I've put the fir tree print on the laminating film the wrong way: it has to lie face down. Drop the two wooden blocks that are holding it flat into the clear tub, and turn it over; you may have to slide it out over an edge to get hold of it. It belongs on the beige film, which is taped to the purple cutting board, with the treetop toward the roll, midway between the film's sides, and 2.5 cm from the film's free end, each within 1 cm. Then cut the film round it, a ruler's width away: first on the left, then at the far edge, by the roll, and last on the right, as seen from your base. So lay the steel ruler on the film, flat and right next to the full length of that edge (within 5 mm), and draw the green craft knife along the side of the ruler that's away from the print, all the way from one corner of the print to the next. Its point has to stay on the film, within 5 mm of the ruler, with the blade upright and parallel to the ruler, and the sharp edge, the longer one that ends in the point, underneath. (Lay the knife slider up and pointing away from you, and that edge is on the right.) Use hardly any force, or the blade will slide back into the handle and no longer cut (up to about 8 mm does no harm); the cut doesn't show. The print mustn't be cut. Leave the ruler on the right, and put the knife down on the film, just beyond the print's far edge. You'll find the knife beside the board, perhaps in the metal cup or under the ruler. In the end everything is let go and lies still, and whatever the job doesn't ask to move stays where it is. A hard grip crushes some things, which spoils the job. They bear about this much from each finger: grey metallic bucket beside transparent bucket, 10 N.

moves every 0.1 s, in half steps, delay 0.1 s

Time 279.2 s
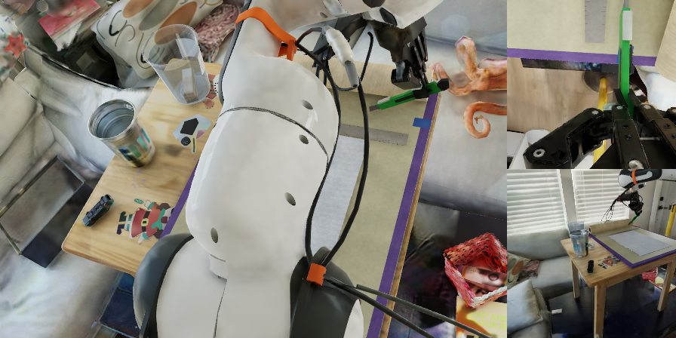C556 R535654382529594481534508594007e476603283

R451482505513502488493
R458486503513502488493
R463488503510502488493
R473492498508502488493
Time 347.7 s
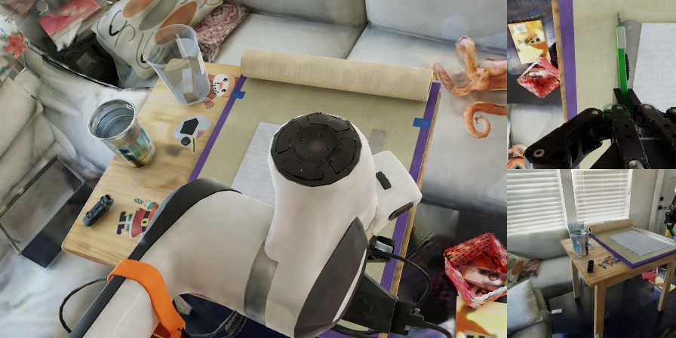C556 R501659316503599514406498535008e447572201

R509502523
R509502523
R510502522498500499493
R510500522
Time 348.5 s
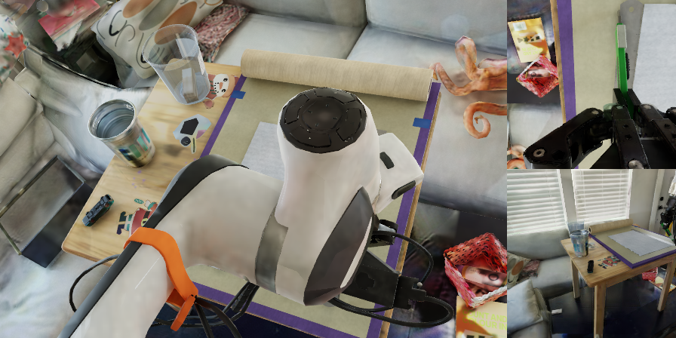C556 R503660322502599512406498535007e450570208

R510500522
R510500522
R509500521497500500493
R507500514
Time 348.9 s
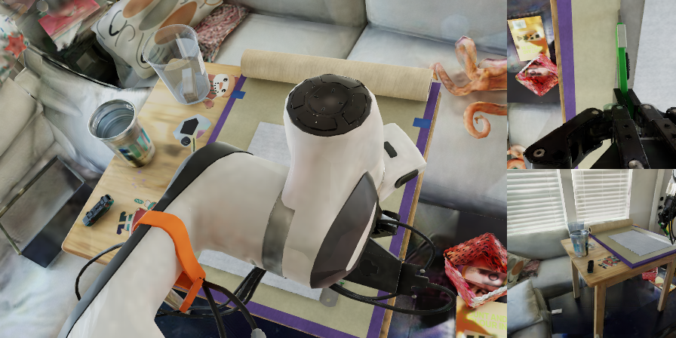C556 R504661324502599511406498535007e452569212

R505500510
R503498505
hold
R503496505
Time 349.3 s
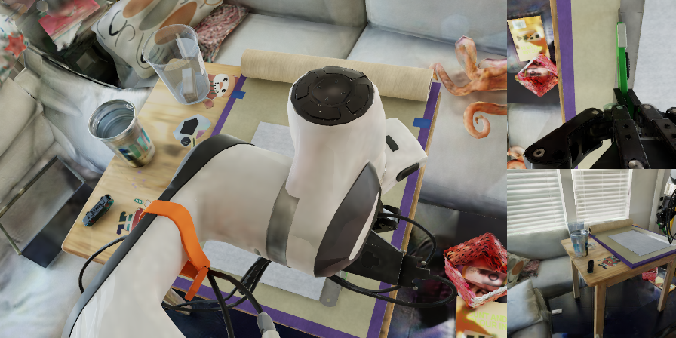C556 R504661326502599510406498535007e453569214

R506496511
R508498515
R508498518
R509498521498500499493
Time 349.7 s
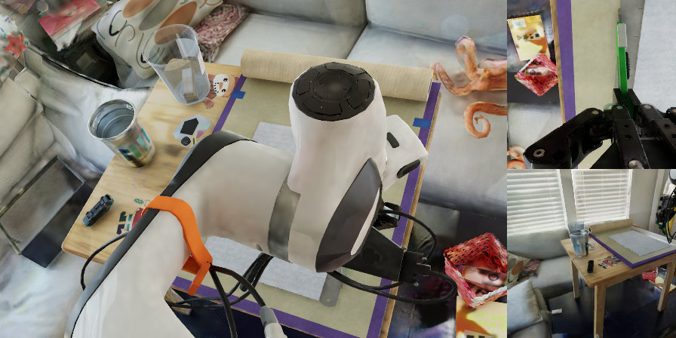C556 R505661327502600510406498535007e453569215

R510498522
R510498522
R510498522
R509498521
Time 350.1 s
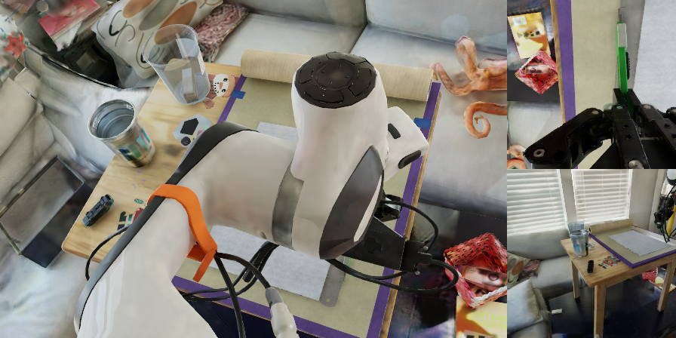C556 R506661330502600509406499535007e455569218

R509498521
R509500521498500499493
R509500521
R509500521
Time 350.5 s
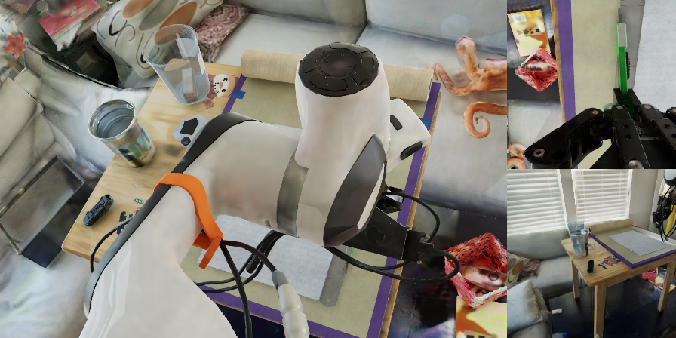C556 R507661332502600509406499535007e456569221

R510500522
R509500521497500500493
R508498515
R505496510
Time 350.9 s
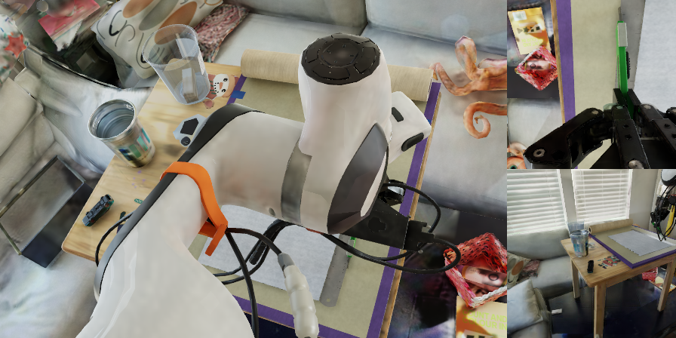C556 R508662335503600508406500535007e457569224

R503496505
R502496501
R503496505
R505496510
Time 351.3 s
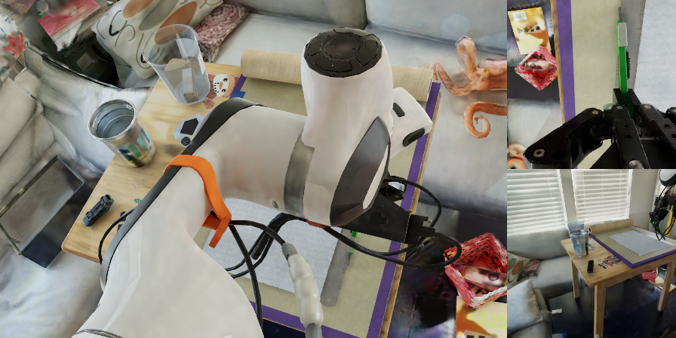C556 R508662336502600507406500535007e458569225

R507496517
R508496518
R507498519
R507498519
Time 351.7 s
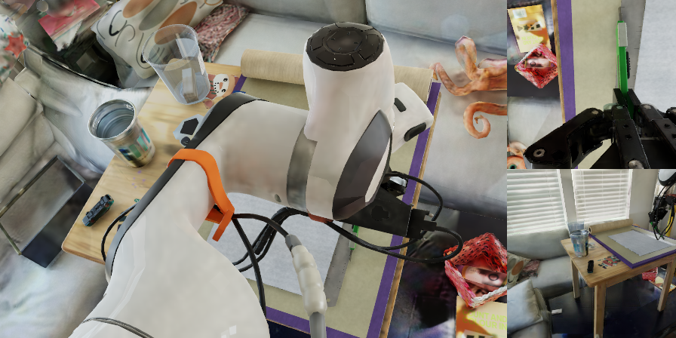C556 R509662339503600508406500535007e459569227

R507498519
R507498519
R507498519
R507498519
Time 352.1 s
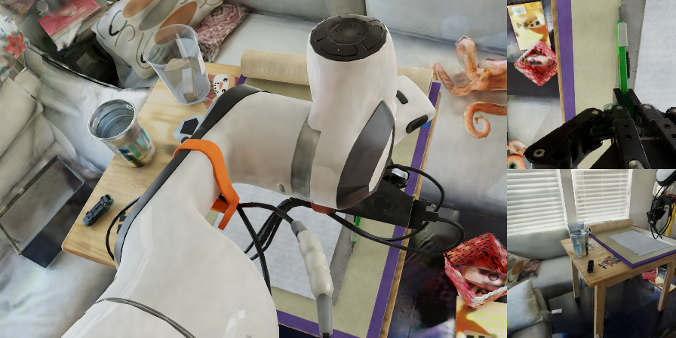C556 R510662341503600508406500535007e460570230

R509498521
R509498521
R509498521
R509500521
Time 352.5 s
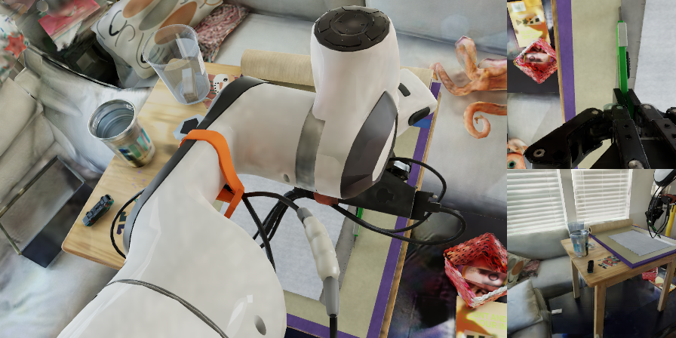C556 R511662344503600508406500535007e461570232

R507498517498500499493
R504498511
R502498507
hold
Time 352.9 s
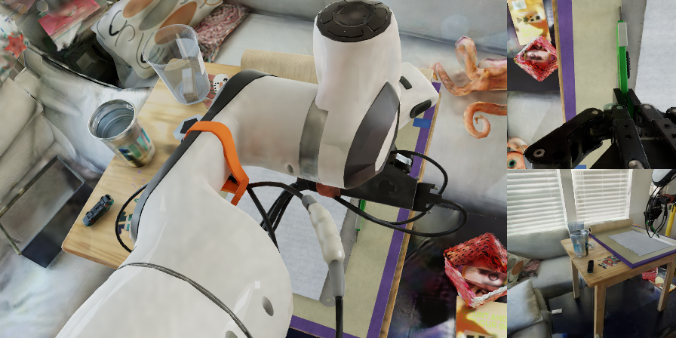C556 R512662346503600507406500535007e462571234

hold
R500498506
R504498511
R505498515
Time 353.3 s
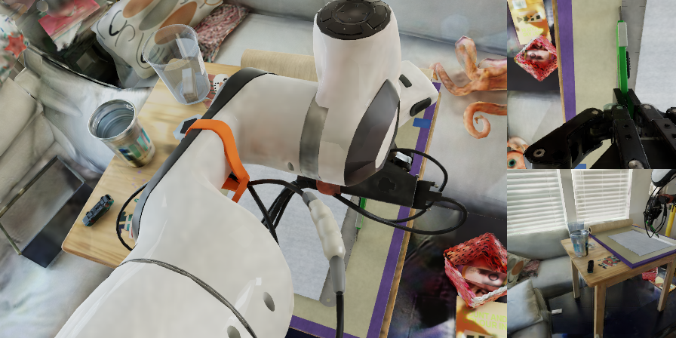C556 R512662347503600507406501535007e463571235

R506500518
R507500519
R507500519
R507498519
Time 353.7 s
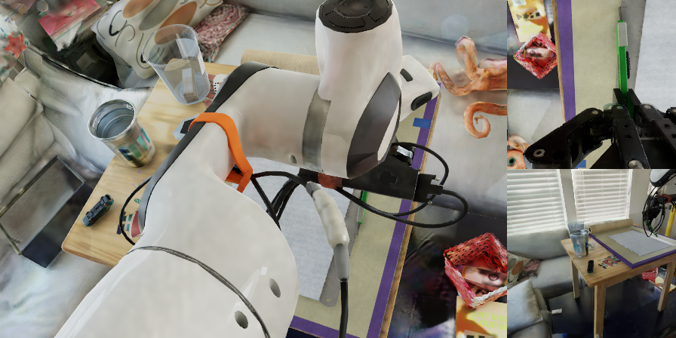C556 R513662349503600507406501535007e464571237

R507498519
R507498519
R507500519501500498493
R509500521
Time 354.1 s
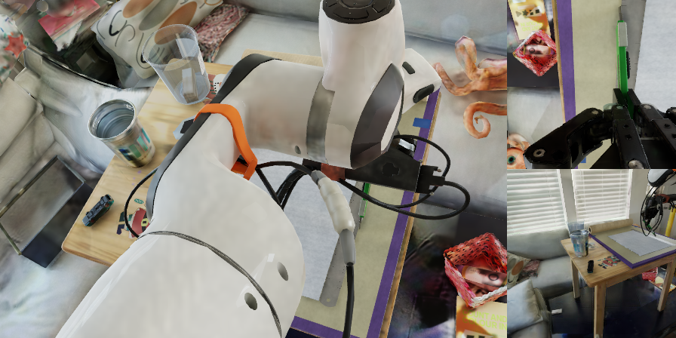C556 R514662352503600507406501535007e465572239

R507500522
R507500522
R507500522
R506500518
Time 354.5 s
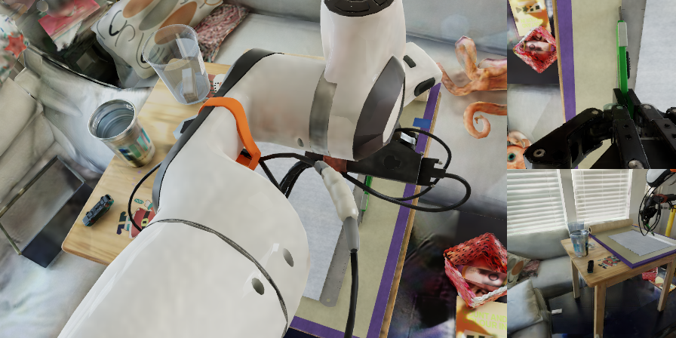C556 R515662354504600508406501535007e466573241

R504500511
R502500507
hold
hold
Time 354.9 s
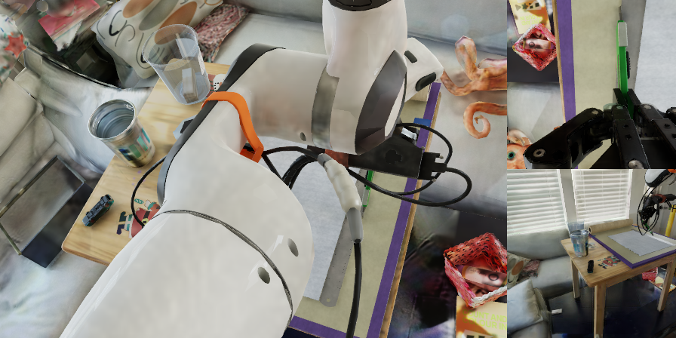C556 R515662356504600508406501535007e467573243

R502500507
R504500511
R505500515
R507500519
R507500519500500497493
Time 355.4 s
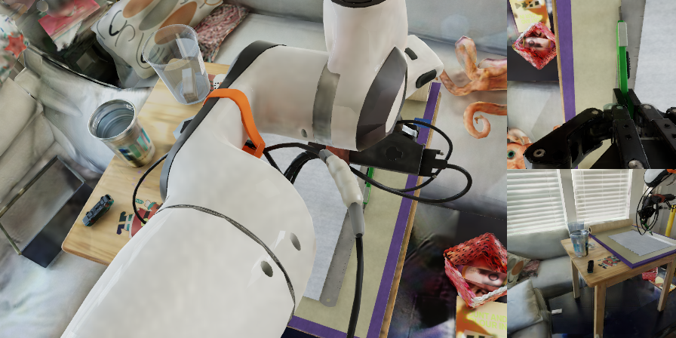C556 R516662357504600508406501535007e467574244

R509500521
R509500521
R507500522
R509500521
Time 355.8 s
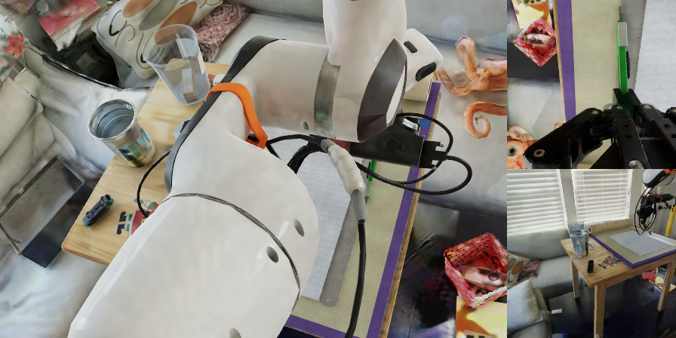C556 R517662360505600508406502535007e468574246

R509500521
R509500521
R507500522
R507500522501500498493
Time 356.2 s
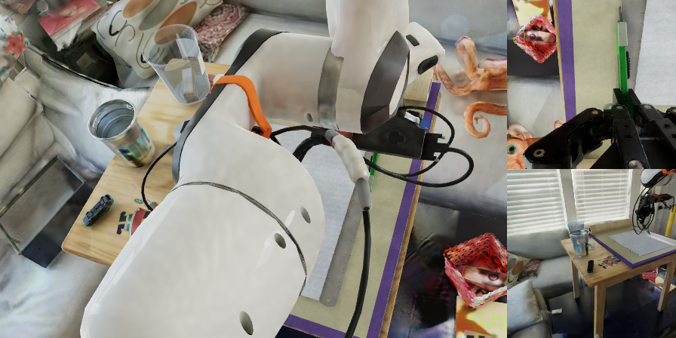C556 R518662363505600508406502535007e469575249

R507500522
R505502515
R505502510
R503502505
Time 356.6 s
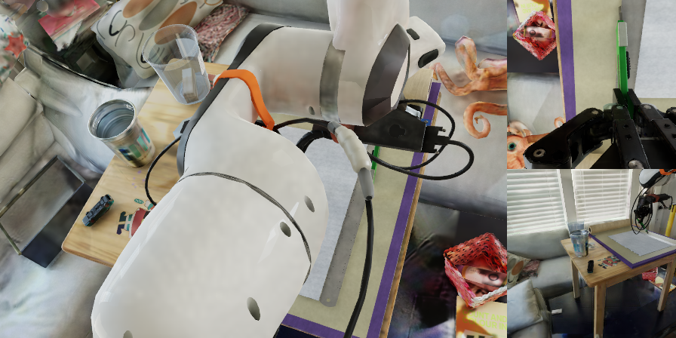C556 R519662365506600508406503535007e470576251

hold
R503502508
R505502512
R507502517
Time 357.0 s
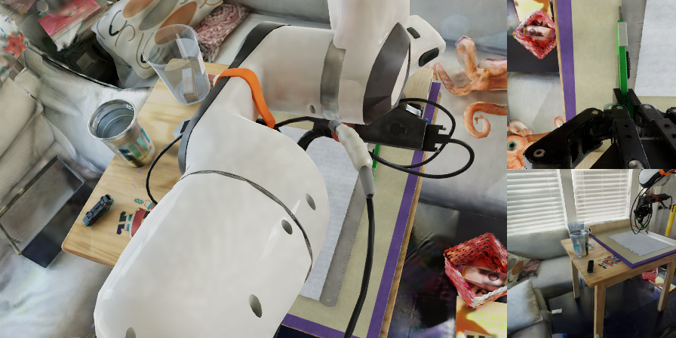C556 R519662366506599508406503535007e470577251

R507502519503500500493
R507502522
R507502522
R509502523
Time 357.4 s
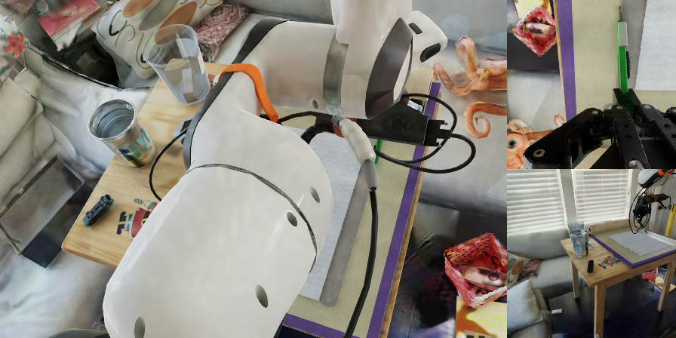C556 R520662368506599509406503535007e471578253

R507502525
R507502525
R507502525501500498493
R506502524
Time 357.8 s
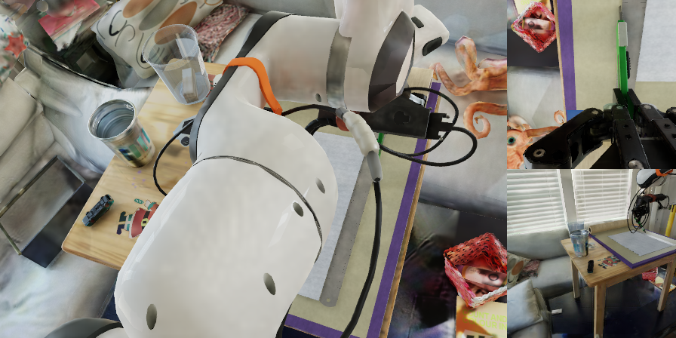C556 R521662371506599510406503535007e472579255

R507502522
R507502522
R509502521
R505502515
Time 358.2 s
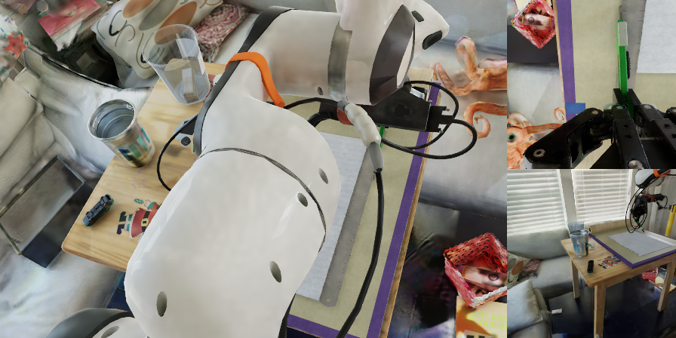C556 R522662374507599510406503535007e473580257

R504502511
R502502507
R502502504
R503502508501500498493
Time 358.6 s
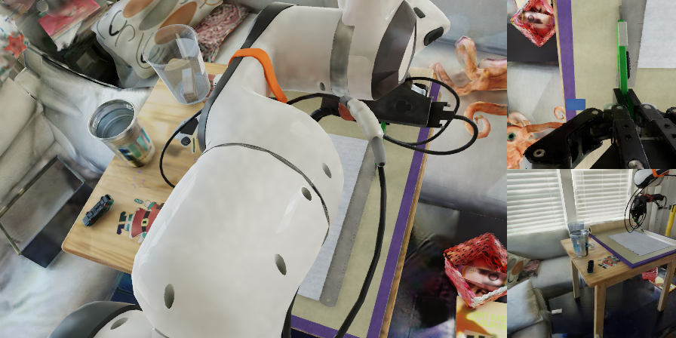C556 R522662375507599510406503535007e473581259

R504502514
R506502518
R507502522504500498493
R509502523
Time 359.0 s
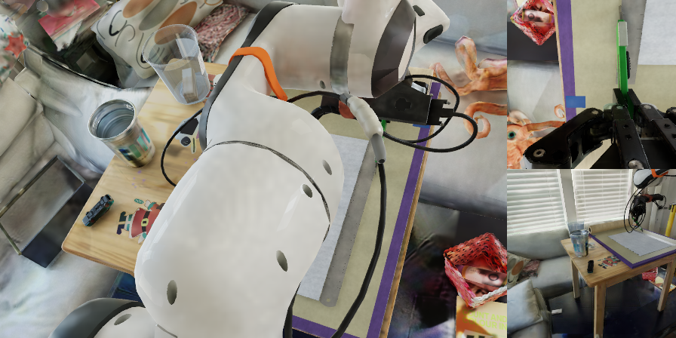C556 R523662377507599510406503535007e474582260

R509502523
R510502525
R509502526
R509502526503500497493
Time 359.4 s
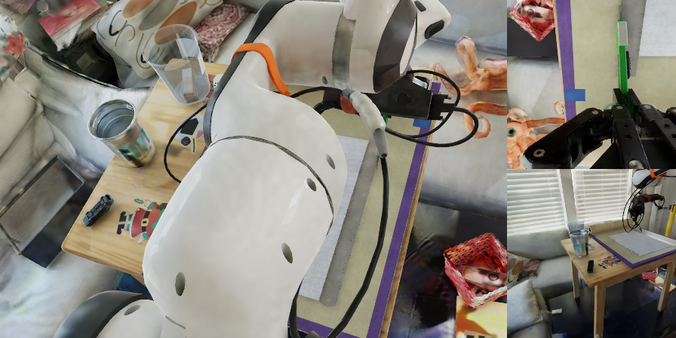C556 R524662379508599511406503535007e474583261

R510500525
R509500523
R509500523
R510500522503500500493
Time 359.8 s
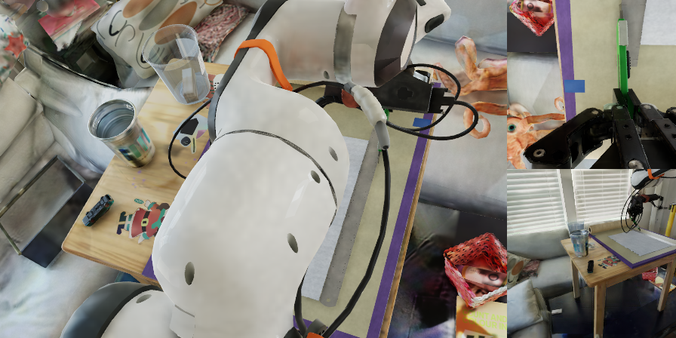C556 R525662383509599512407504535007e475585264

R510500519
R507500514
R503500508
R503500505
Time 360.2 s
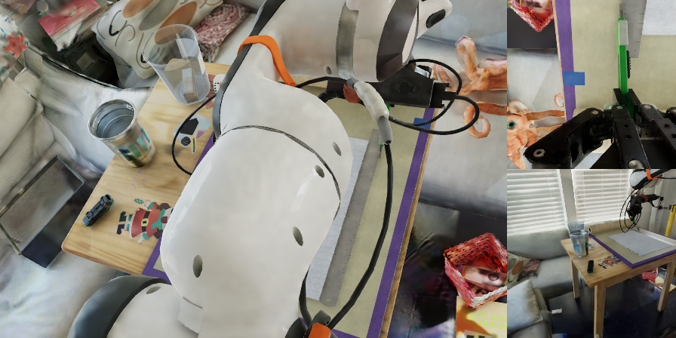C556 R526662385509599513407504535007e476586265

hold
R503500508
R505500512501500498493
R505500515
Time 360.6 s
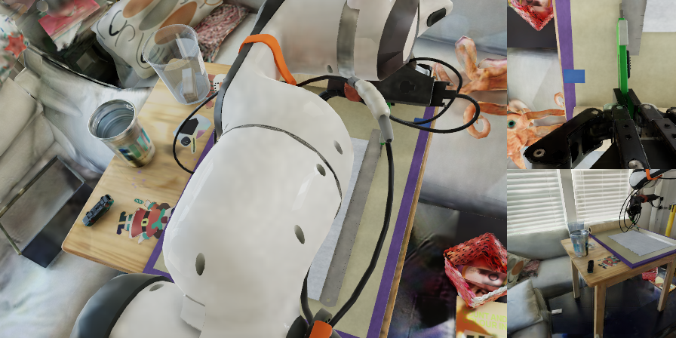C556 R526662386509599513407504535007e476587266

R507500519
R507500519503500497493
R509500521
R509500521
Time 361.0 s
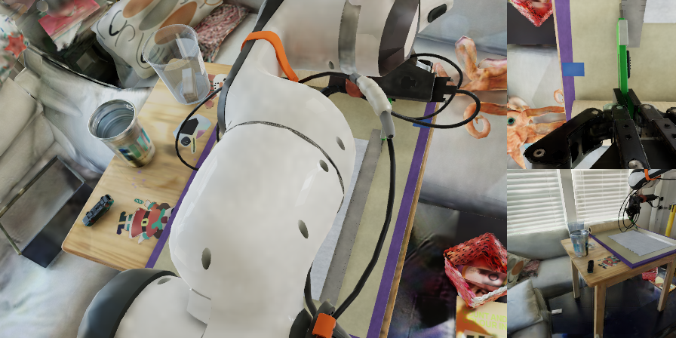C556 R527662388509599514407504535007e477588268

R510500522
R510500522503500497493
R510500522
R510498522
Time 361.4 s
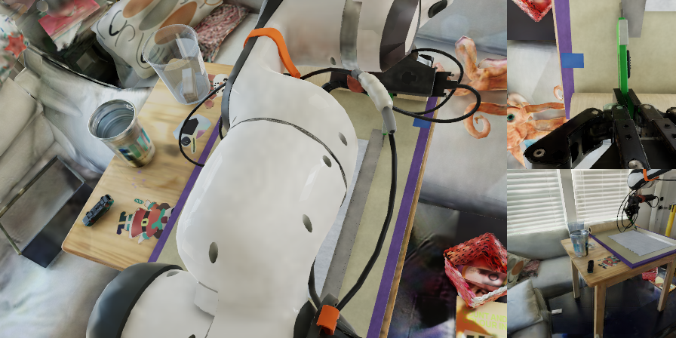C556 R528662391510598515407504535007e477590269

R510498522
R510498522503500497493
R508500518
R507494514
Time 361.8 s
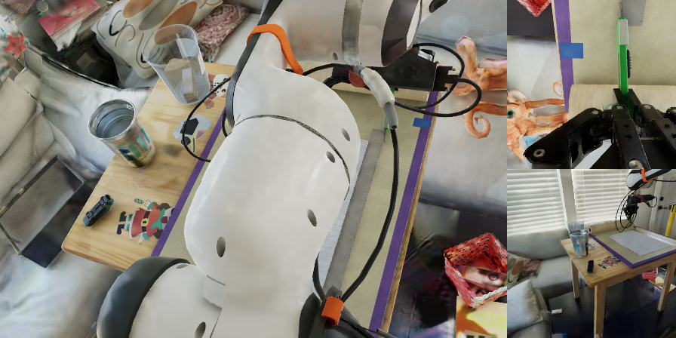C556 R529662394510598516407504535007e478592271

R508490512
R506484511
R506484508
R503480505
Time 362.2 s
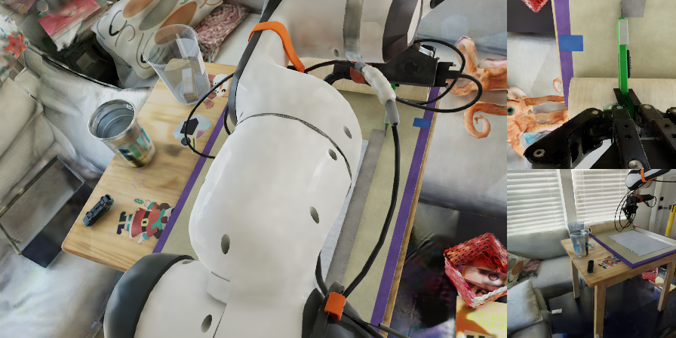C556 R529661395511598517407504535007e479593272

R503478503
R503476503
R504474501
R504476501
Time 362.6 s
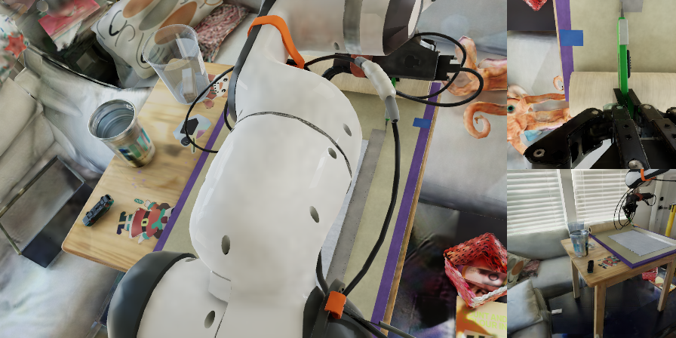C556 R530658396511598517407504535007e479593273

R503482500
R503488500
R501494498
R501496498
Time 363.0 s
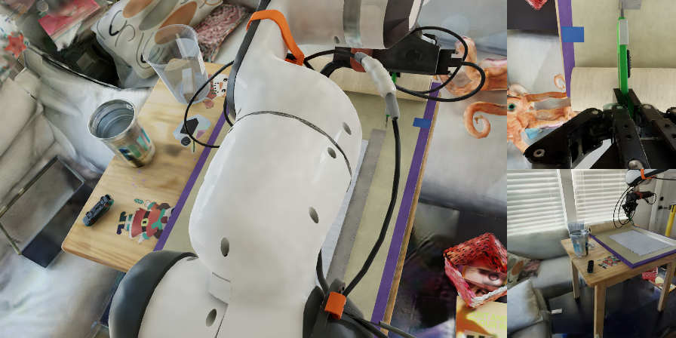C556 R530657396511598517407504536007e479594273

R501496498
R501494498
R501494498
R501496498
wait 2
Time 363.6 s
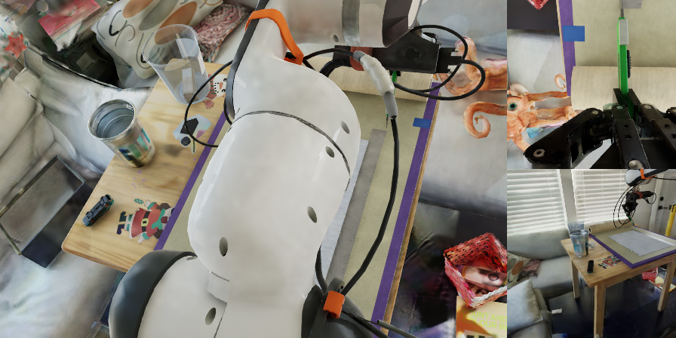C556 R530656396511598516407505535007e479594274

hold
R493502496499508504493
R485504495496518507493
R477508496495532515493
R470510498494542519493
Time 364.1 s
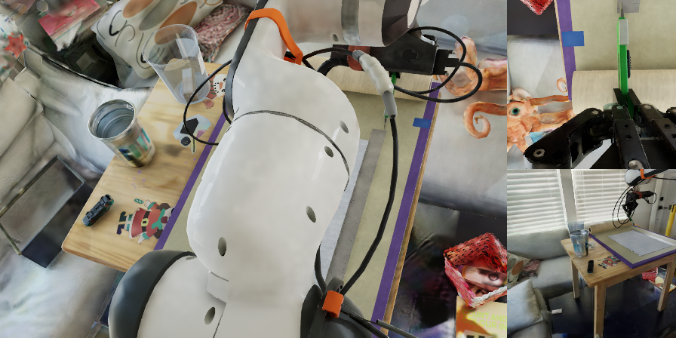C556 R529656395510599513409504542007e479594274

R467514501496548523493
R463516503496550526493
R462516504496552526493
R462516504498552527493
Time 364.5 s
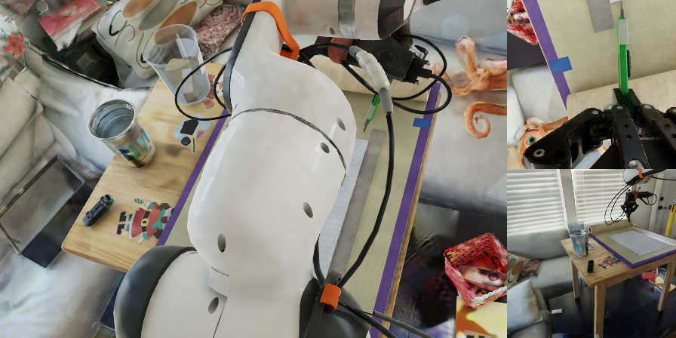C556 R525658393505600508420499560007e478596276

R462514504498552527493
R462514504498552527493
R462512501495552527493
R460512503495554527493
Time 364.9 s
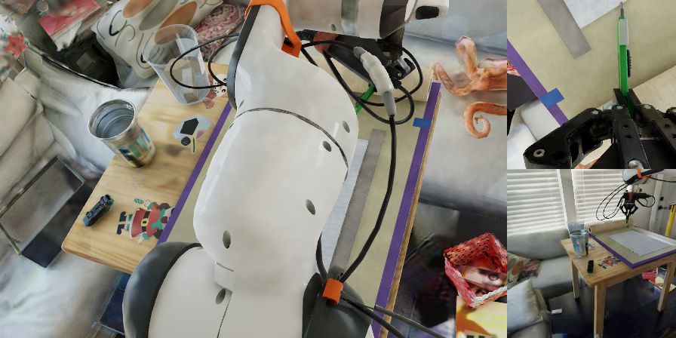C556 R520661393495600505442493581007e479598278

R460512503495554527493
R460512503498554527493
R459512501496554529493
R459514499496554529493
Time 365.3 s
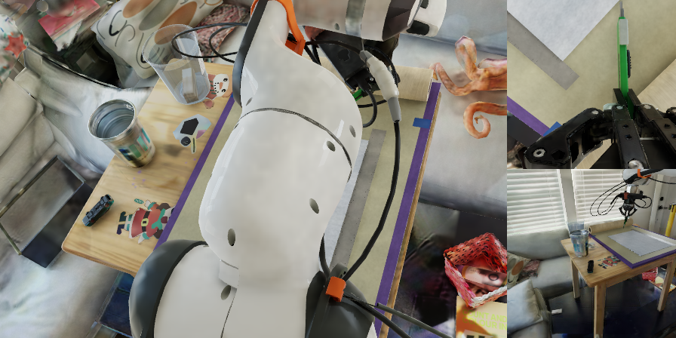C556 R515662393485599505466490594007e480599278

R458514493495554527493
R458516490495554527493
R458514490495554527493
R457510489496554529493
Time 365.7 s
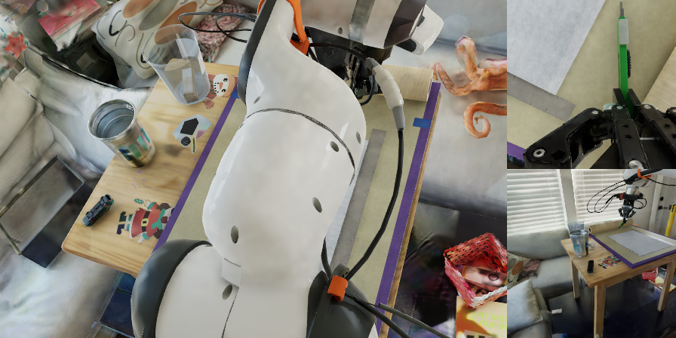C556 R510665393477597505489492599007e480599278

R458508487498556527493
R458506487498556527493
R459506486499556526493
R461508484499556526493
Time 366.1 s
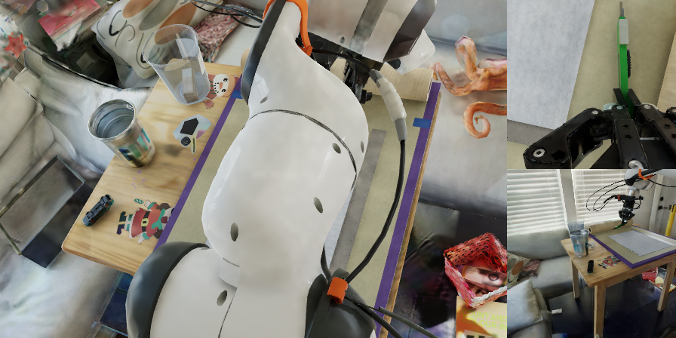C556 R505667393468594508515496599007e479597277

R465512485500548521493
R471516485500540518493
R478520486502528513493
R484520488505518510493
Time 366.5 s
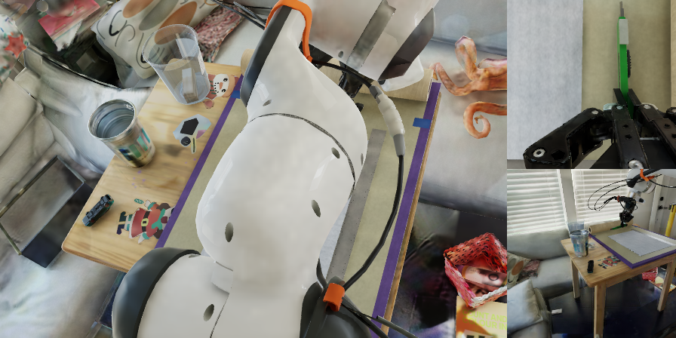C556 R502670392462592513536501593007e478594274

R489518491505512507493
R490510494505510507493
R491506495506510505493
R491506498506508505493
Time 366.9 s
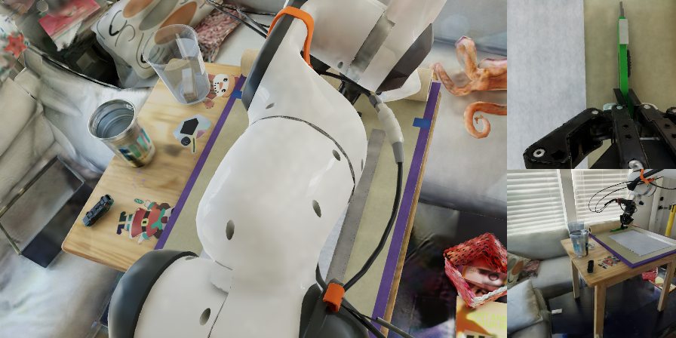C556 R501673391461591513538502593007e478593273

R493506496506508505493
R491506498506508505493
R493504499507508504493
R493504499507508504493
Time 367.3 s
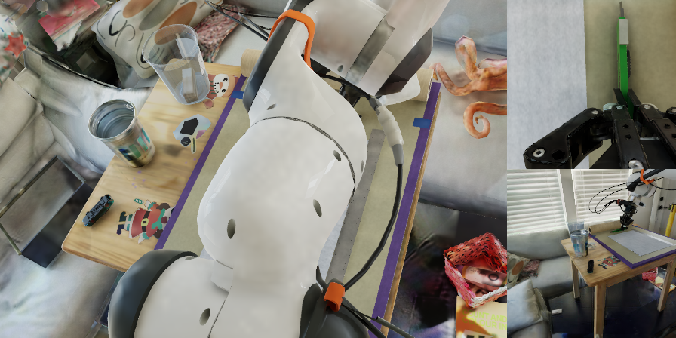C556 R501675391461591514538503592007e478593273

R493500499507506504493
R493500499506506502493
R493500499505506504493
R494500498505506504493
